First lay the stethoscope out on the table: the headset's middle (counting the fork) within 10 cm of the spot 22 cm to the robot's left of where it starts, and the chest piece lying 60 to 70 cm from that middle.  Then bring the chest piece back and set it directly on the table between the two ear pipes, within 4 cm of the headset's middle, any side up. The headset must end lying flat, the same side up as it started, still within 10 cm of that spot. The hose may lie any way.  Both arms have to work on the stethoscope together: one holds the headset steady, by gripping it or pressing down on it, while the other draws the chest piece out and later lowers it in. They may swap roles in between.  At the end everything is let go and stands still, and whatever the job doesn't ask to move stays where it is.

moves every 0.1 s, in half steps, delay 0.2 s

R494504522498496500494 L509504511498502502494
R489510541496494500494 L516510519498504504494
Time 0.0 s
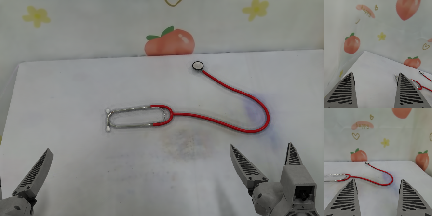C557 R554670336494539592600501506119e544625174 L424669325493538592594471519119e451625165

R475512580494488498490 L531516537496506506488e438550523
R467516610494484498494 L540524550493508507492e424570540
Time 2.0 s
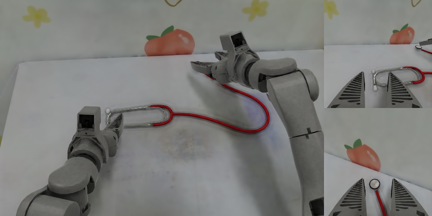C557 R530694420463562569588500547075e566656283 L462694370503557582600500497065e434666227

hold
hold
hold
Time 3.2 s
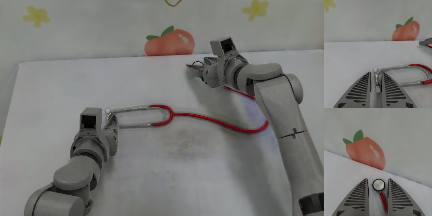C557 R525703423462562569588500548055e562657283 L461702374502557582600501497029e433666228

R504502500
R504502500
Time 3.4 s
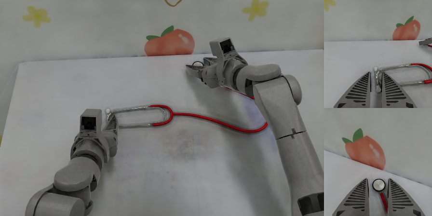C557 R525703423462562569588501548055e562657283 L461703374502557582600501497029e433666228

R504502500
R504502500
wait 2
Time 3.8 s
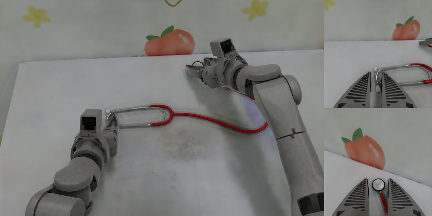C557 R525703423463562569588500547055e562657283 L461703374502557582600501497029e433666227

hold
R500500500500500500460 L500500500500500500471
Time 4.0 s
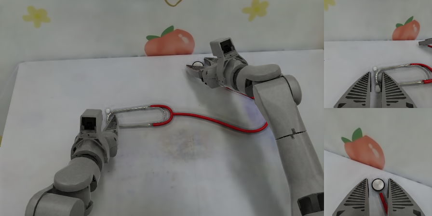C557 R525703423463562569588500547055e562657283 L461703374503557582600500497029e433666227

R500502500500500500460 L500500500500500500471
R500502500500500500464 L500500500500500500489
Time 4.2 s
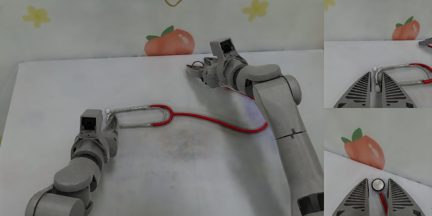C557 R525703423463562569588500547046e562657283 L461703374503557582600500497020e433666227

R500500500500500500466 L500500500498500500495
R500502500500500500466 L500500500498500500495
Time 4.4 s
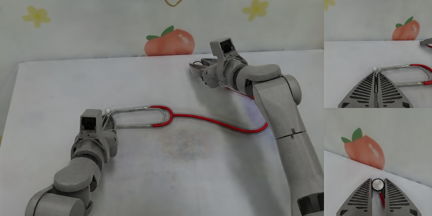C557 R525703423463562569588500547034e562657283 L461703374503557582600500497006e433666227

R500502500500500500466 L500500500500500502495
R500490500
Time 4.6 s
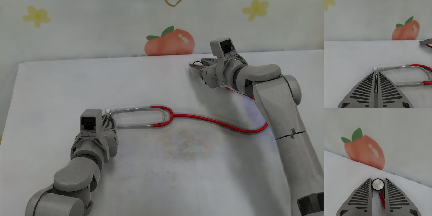C557 R525703423463562569588500547034e562657283 L461703374503557582600500497006e433666227

R502480500 L500496500
R502466500 L498494500
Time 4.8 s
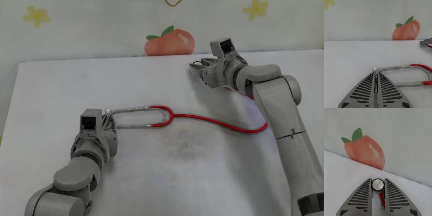C557 R525703423463562569588500547034e562657283 L461703374503557582600500497005e433666228

R502454502 L498492500
R502464502 L498494500
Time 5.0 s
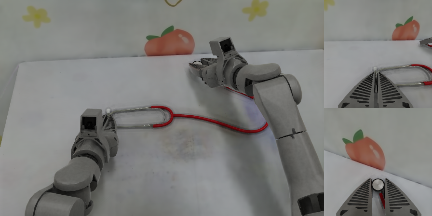C557 R525701423463563569588499548034e562656284 L461703374503557582600500497005e433666228

R502480502 L498494502
R502492502 L500496502
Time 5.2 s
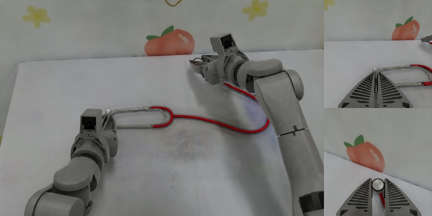C557 R525698423463563569588499547034e562656284 L461703373503557582600500497005e433666228

R500492502 L500496502
R500492502 L498496502
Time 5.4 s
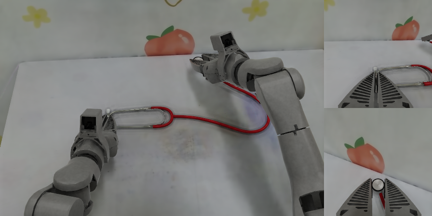C557 R525697423463563569588499548034e562656284 L461703373503557582600500497005e433666228

R500492502 L498496502
R500494502 L498496502
hold
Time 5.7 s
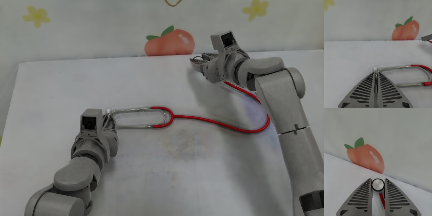C557 R525697423463562569588500547034e562656285 L461702373502557582600501497005e433666228

hold
hold
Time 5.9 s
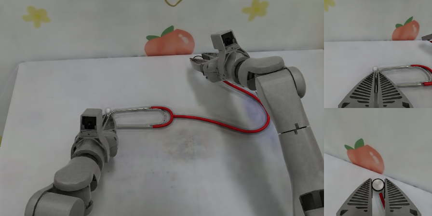C557 R525697423463562569588500547034e562656285 L461702374502557582600501497005e433666228

hold
L480500496
L461500491500498500496
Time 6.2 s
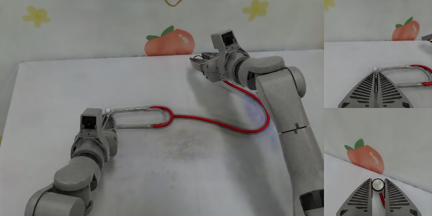C557 R525696423463562569588500547034e562656285 L461702374502557582600501497005e433666228

L427504480498496498496
L410506472498494498496
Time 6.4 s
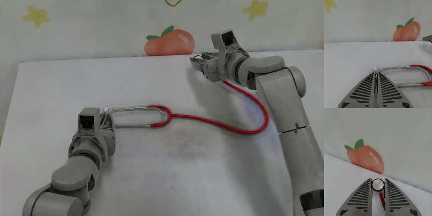C557 R525696423463562569588500547034e562656285 L456701374501557582600502498005e431666226

L390506469498492500496
L386508466498492498496
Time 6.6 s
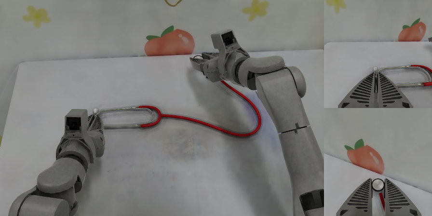C557 R525696423463562569588500547034e562656285 L450701372500557582600501500005e429665224

L382508468500492498496
L386506468500494500496
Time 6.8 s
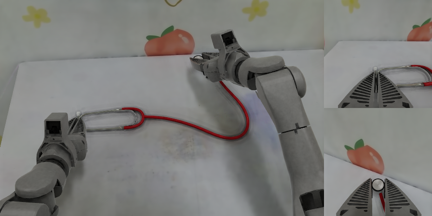C557 R525696423463562569588500547034e562656285 L437701369497557582600501503005e426664220

L402506472500494500496
L418506477
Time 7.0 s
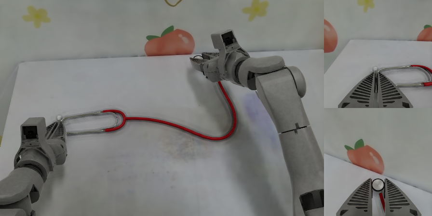C557 R525696423463562569588500547034e562656285 L422702366494557582600501507005e422662215

R519500492500510500490 L447508484500498498496
R537500485500522500490 L467508489
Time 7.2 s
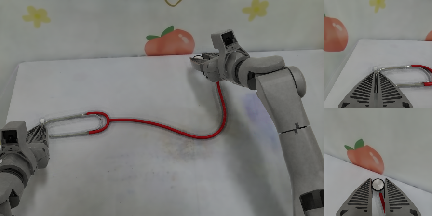C557 R525696423463562569588500547034e562656285 L415702364492557582600501509005e420661213

R557510469498534502490 L488508495
R569514462498542500490 L496506496
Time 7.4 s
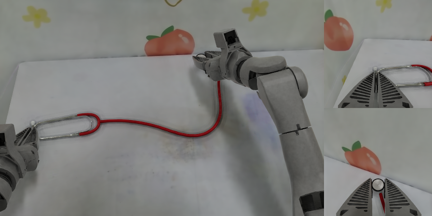C557 R528695424466562571590500543034e561657283 L409703363492557582600501510005e418660211

R574516456498546500490 L500504496
R570514456498546502490 L502504496
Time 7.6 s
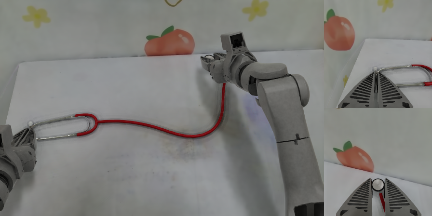C557 R535694421476561575595500530034e557659279 L408703362491557582600501510005e418660211

R572514456498546502490 L502504498
R570514458498546502490 L502504498
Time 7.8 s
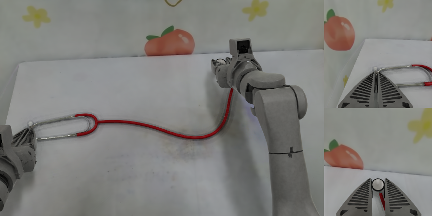C557 R544695418489561578599500514034e550661275 L408703362492557582600501510005e418660211

R572514460498546502490 L502504498
R572514460498546502490 L502504498
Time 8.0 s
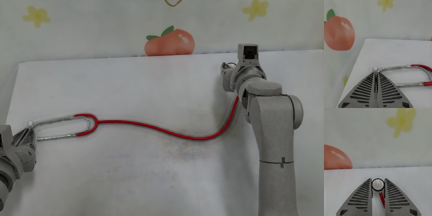C557 R552695414502562579600500497034e542661271 L408703362492557582600501510005e418660211

R573510462500546500490e437484483 L502504498
R573508464502546500490e447484489 L502504498
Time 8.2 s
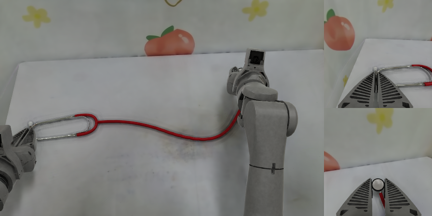C557 R560696411515562577598500481034e534660269 L408703362492557582600501510005e418660210

R575514464502546502490
R571518464500546502490
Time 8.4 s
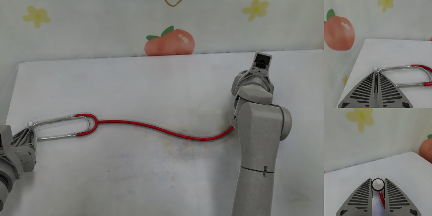C557 R568697407528562573594499465034e528659268 L408703362492557582600501510005e418660210

R567520470500528500490
R560520477502510500490e539522485
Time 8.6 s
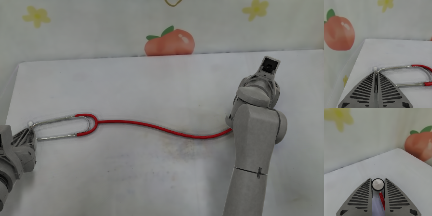C557 R579699402542562566584500447034e522656268 L408703362492557582600501510005e418660210

R548520480e554530480
R540516483
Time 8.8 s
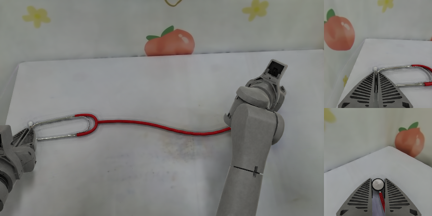C557 R582701401543563565583502444034e523657268 L408703362492557582600501510005e418660210

R517510491
R508510495
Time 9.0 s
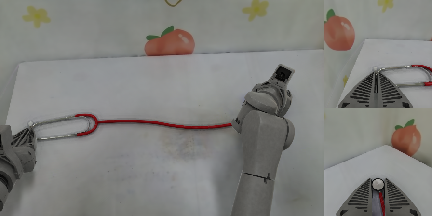C557 R586702399544562565582501443034e527659267 L408703362492557582600501510005e418660210

R504506496500500500518e519508494
R504504498500500500518e516508495
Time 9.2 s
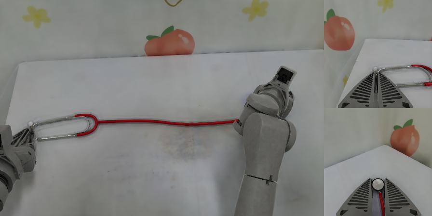C557 R587703399545562565582500443034e528659266 L408703362492557582600501510005e418660210

R506502497500500498517
hold
